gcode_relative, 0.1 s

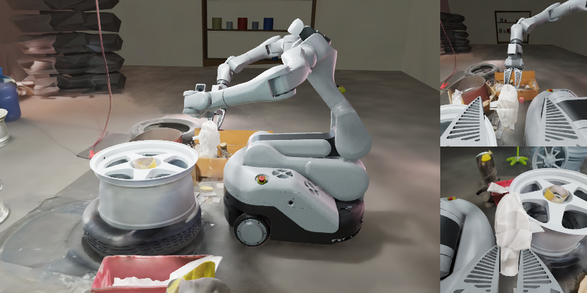R 421 -112 481, 9 66 -74, 98 -17 -3, 38. L 411 109 615, 0 -93 -37, -100 0 0, 118. Camera 109 1775 1073, 14 -93 -34, -99 -15 0

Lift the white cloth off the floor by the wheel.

T1 G91 G1 X0.6 Y1.6 Z3.8 A0.4 B-0.3 C0.2 S28.3
T2 G91 G1 X0.0 Y0.0 Z0.0 A0.0 B0.0 C0.0 S119.7
